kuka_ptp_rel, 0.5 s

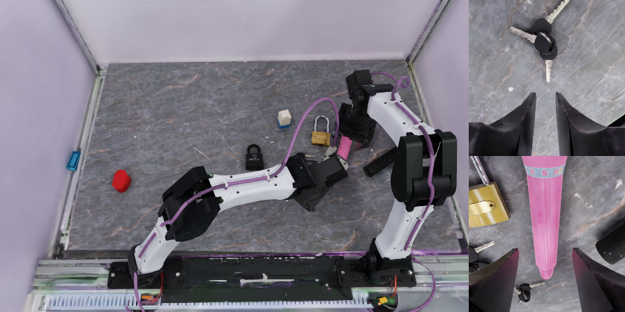R joints 5 108 82 -53 7 27, 366 -274 69, 21 -9 -97, -37 -93 1, 57. L joints -69 123 99 -42 -10 -20, 190 -137 60, 30 -31 -90, -73 -69 -1, 19. Camera -160 37 979, 47 3 -88, 0 -100 -3

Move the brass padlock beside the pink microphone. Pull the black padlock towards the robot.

R: PTP_REL {A1 0.00, A2 1.39, A3 -3.55, A4 4.87, A5 0.00, A6 0.05}
R: GRIP(49.4)
L: GRIP(17.6)
